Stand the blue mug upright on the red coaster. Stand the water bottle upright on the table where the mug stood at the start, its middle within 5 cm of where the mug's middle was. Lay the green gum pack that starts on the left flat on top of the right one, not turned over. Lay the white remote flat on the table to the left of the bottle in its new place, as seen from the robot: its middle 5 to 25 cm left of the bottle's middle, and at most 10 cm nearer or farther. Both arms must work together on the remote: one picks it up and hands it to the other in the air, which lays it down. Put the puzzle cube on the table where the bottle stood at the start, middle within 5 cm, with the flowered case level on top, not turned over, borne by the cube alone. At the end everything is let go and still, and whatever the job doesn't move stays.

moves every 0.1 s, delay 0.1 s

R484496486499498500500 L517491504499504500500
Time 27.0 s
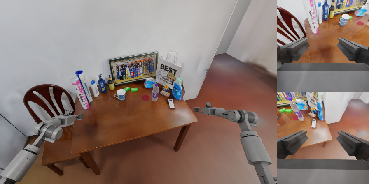C543 R615697408502571571600499499075e618646271 L384704401501568574600501497074e378647261 E500543

R465494470497495500500 L533480509498509501500
R455493460496494500500 L544473513497512501500
R451492455496494500500 L549470514497514501500
R450492454496494500500 L551469515498514501500
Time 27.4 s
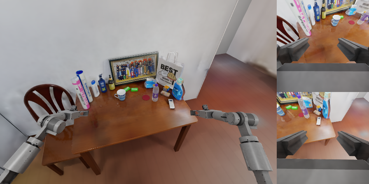C543 R602693397498573568600498505075e614647264 L400695405512570570599500483074e378646269 E500543

R450491454496494500500 L551469515497513501500
R450491454495493500500 L551469515497513502500
R450491454495493500500 L551468516498514502500
R450490455496494500500 L550469515497514502500
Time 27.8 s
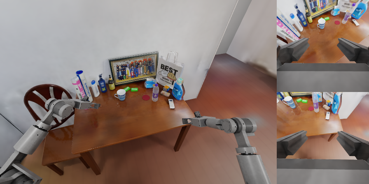C543 R582689377492578563599499514075e605647254 L424681411526573564593500463074e380642286 E500543

R450490455496494500500e489499483 L550469515497513502500
R450489454496494500500e494499487 L542473514499511501500
R451489455496493499500 L532479511499509501500
R450489455496493499500 L514489506499504502500
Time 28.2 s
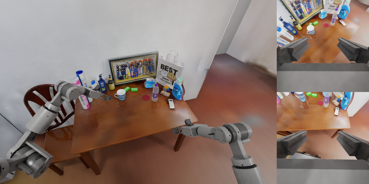C543 R561684358488581557597499522075e600647247 L445670416536575555584499446074e386635303 E500543

R449489454496493499500e488499494 L501496503
R450489455496493499500e492500500 L497500501
R451488456497493499500 L496501501
R451488456497494499500 L496501501
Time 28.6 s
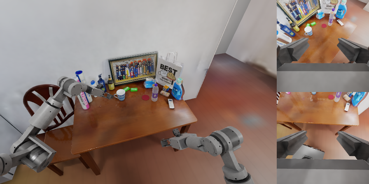C543 R541680339485585550595499531075e592646245 L448667417537576554583499444074e387632307 E500543

R449488454496493499500e480497503 L496500501
R450487454496493499500e482498511 L497500501
R451487456497493499500
R450487455497494499500
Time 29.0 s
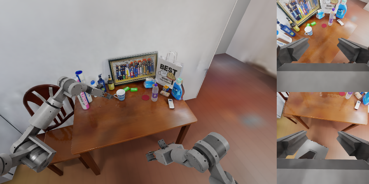C543 R521675320482588544592499540075e583644247 L448667417537576554583499444074e387632307 E500543

R450487454497493499500e479496539
R458488463497493499500e484497556
R466490471498494499500
R480494483500496500500
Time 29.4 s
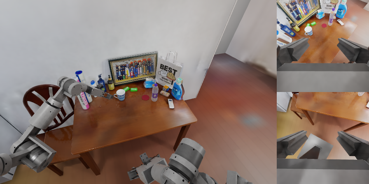C543 R502671303480591537589500546075e574642258 L448667417537576554583499444074e387632307 E500543

R493497495501497500500e496497512
R497499497e498499506
R497499498
R498499497
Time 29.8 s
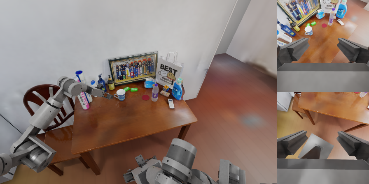C543 R499670301480590538588500548075e572640266 L448667417537576554583499444074e388632307 E500543

R498499497
R498500499
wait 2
B505498501
B510497501
B514496501
B518495501
B519494501
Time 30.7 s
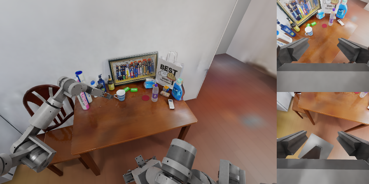C543 R498667304480590537588500548075e571638269 L447665420537576554583499444074e387630310 E500543

B519494502
B519494502
B519494502
B519494502
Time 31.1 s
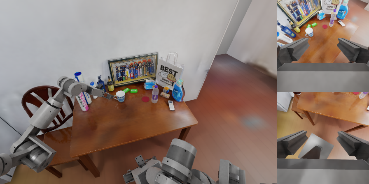C543 R496664301480590538588500547075e568635265 L447662418538576553582499443074e385627309 E500543

B519493502
B519493502
B519493501
B519494501
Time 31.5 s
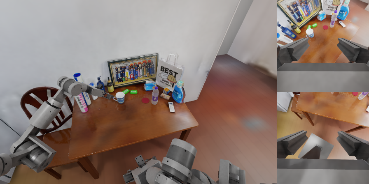C544 R495666299480590537588500548075e568637264 L444664415537576554583499444074e384629305 E500543

B519494502
B519494502
B519494502
B519494502
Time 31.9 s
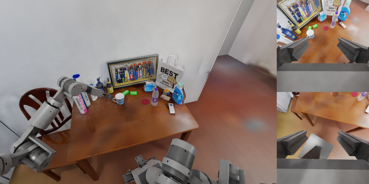C543 R501665302479591537587500548075e574636268 L449663418536576554583499445074e390628308 E500543

B519494502
B519493502
B519493501
B519493501
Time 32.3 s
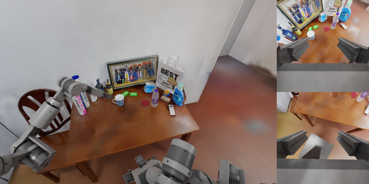C544 R498666299480591537588500548075e570637263 L447664415537576554583499444074e386629305 E500543

B519494502
B519494502
B519494502
B519494502
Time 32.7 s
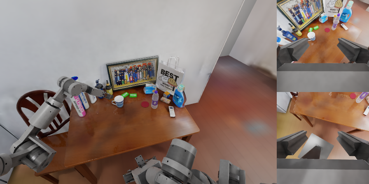C543 R500664301479591537588500548075e573635266 L449662417536576554583499444074e389627307 E500543

B519494502
B519494502
B519493501
B519493501
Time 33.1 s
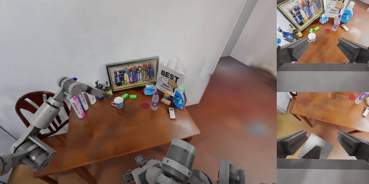C543 R500665302480591537588500548075e573636267 L449663418537576554583499444074e389628308 E500543

B519493502
B519494502
B519494502
B519494502
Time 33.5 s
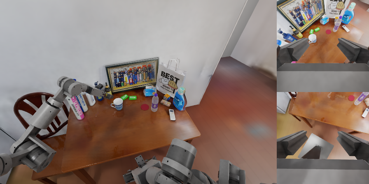C544 R498668299479591537587500549075e571639264 L446665414536576554583499445074e387630304 E500543

B519494502
B519494502
B519493502
B519493501
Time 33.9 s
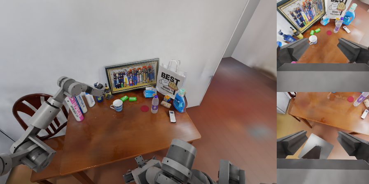C543 R498665302480591537588500548075e571636267 L447663417537576554583499444074e387628307 E500543

B519493501
B519494502
B519494502
B519494502
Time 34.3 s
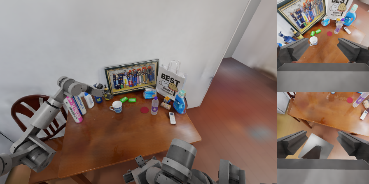C543 R497667302479591537587500548075e570638267 L445665417536576554583499445074e385630307 E500543

B519494502
B519494502
B519494501
B519493501
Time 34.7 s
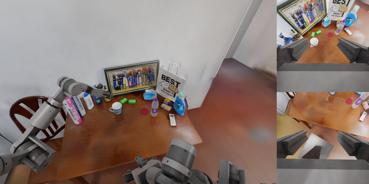C543 R499666301479591537587500548075e572636266 L447663417536576554583499445074e388628307 E500543

B519493502
B519493502
B519494502
B519494502
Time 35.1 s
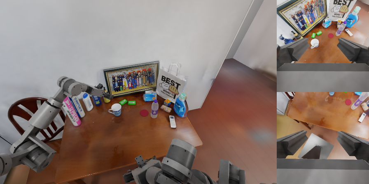C543 R500666301480591537588500548075e573637266 L448664417537576554583499444074e388629307 E500543

B519494502
B519494502
B519493501
B519493501
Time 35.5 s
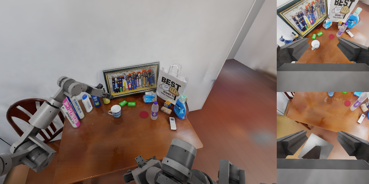C544 R500667300480591537588500548075e573638265 L449664415537576554583499444074e389629305 E500543

B519493502
B519494502
B519494502
B518494502
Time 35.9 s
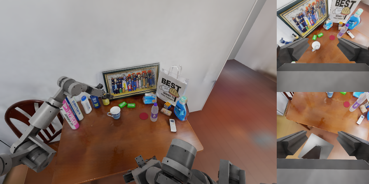C544 R498666302480591537588500548075e570637266 L447664418537576554583499444074e386629308 E500543

B518494502
B519494502
B519494501
B519493501
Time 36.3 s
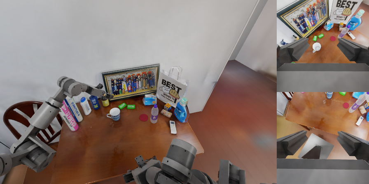C543 R500665299480591537588500548075e573636264 L449663415537576554583499444074e389628305 E500543

B519493502
B519493502
B519494502
B519494502
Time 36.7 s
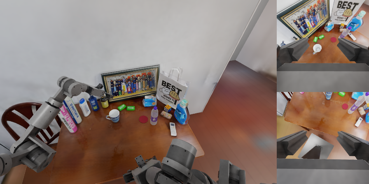C544 R501668301480591537588500548075e574639266 L450665417537576554583499444074e390630307 E500543

B519494502
B519494502
B519493501
B519493501
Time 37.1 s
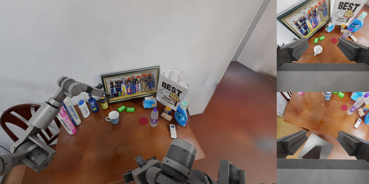C544 R499667301479591537588500548075e572638266 L448664417536576554583499445074e388629307 E500543

B519493502
B519494502
B519494502
B519494502
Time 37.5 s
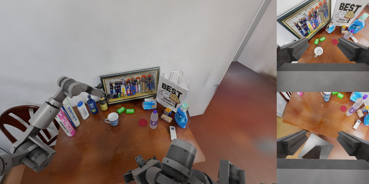C543 R497666303479591537587500548075e570637268 L446664419536576554583499445074e386629308 E500543

B519494501
B519494501
B519493502
B519493502
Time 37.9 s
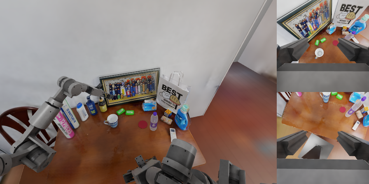C544 R497668299480591537588500548075e570638263 L446665414537576554583499444074e386630304 E500543

B519493502
B519494502
B519494502
B519494501
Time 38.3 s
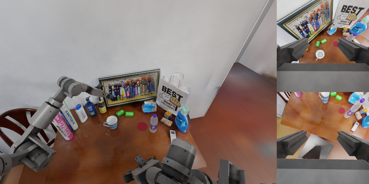C544 R495670299479591537587500549075e568641265 L443668415536576554583499445074e383633304 E500543

B519494502
B519493502
B519493502
B519493502
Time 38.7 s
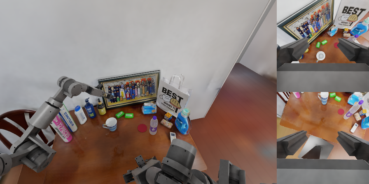C543 R498666302479591537588500548075e571636267 L447663418536576554583499445074e387628307 E500543

B519494501
B518494501
B519494502
B519494502
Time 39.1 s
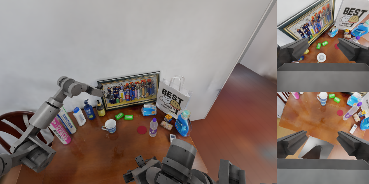C544 R496666302480591537588500547075e569637266 L446664418537576554583499444074e385629308 E500543

B519494502
B519494502
B519493502
B519493502
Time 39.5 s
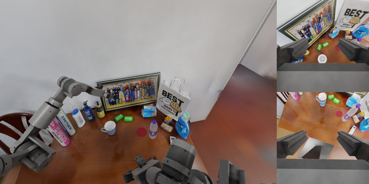C543 R499665302480591537588500548075e572636267 L448663418537576554583499444074e388628308 E500543

B519493502
B519494501
B519494501
B519494502
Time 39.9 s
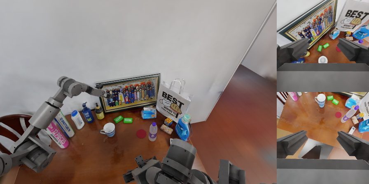C544 R496666300480591537588500547075e568637264 L445664416537576553582499443074e384629307 E500543

B519494502
B519493502
B519493502
B518493502
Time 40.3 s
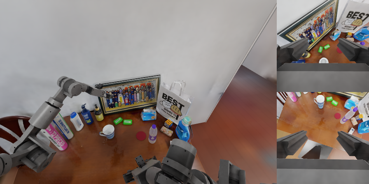C543 R502663300479591537588500548075e575634265 L450661416536576554583499444074e390626306 E500543

B519494501
B519494501
B519494502
B519494502
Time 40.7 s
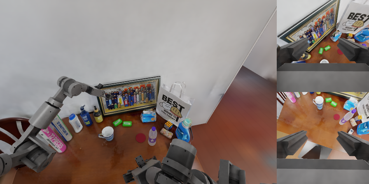C543 R500665302479591537588500548075e573636267 L448663418536576554583499445074e388628307 E500543

B519493502
B519493502
B519493502
B519494501
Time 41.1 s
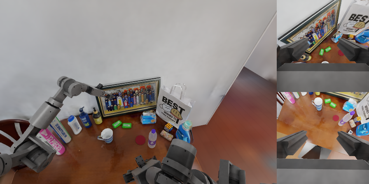C543 R499665302480591537588500548075e571636267 L448663418537576554583499444074e388628309 E500543

B519494501
B519494502
B519494502
B519493502
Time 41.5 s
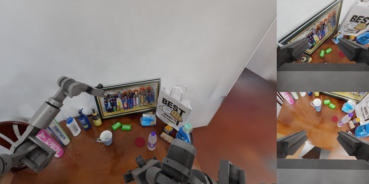C544 R500669303480591537588500547075e573640267 L450667419537576553583499444074e389632310 E500543

B514495501
B509496501
B504497501
hold
